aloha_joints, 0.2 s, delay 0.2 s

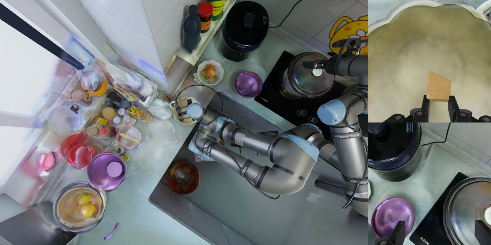R joints -73 -55 -112 -77 83 15, 378 -272 428, 48 0 -88, 0 -100 0, 88. L joints -35 -54 -156 -53 81 314, 266 293 74, 19 3 -98, 96 20 19, 27. Camera 79 353 1202, 10 -1 -100, -9 -100 0
[-0.608, -0.948, -2.730, -0.926, 1.421, 5.473, 0.31, -1.282, -0.957, -1.946, -1.352, 1.447, 0.255, 1.00]

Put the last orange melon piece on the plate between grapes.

[-0.595, -0.895, -2.706, -1.005, 1.419, 5.487, 0.30, -1.282, -0.957, -1.946, -1.352, 1.447, 0.255, 1.00]
